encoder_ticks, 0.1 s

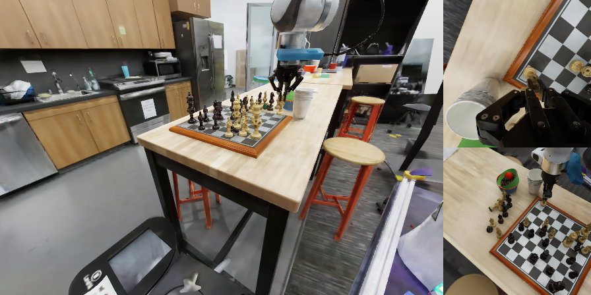R joints -6 3 -18 -124 3 129 20, 502 -222 102, 1 1 -100, 72 69 1, 15. Camera 152 424 271, 65 -58 -49, -67 -74 -3
1975,2078,1844,639,2077,3510,2274,15

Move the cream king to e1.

1976,2110,1845,663,2081,3513,2292,0
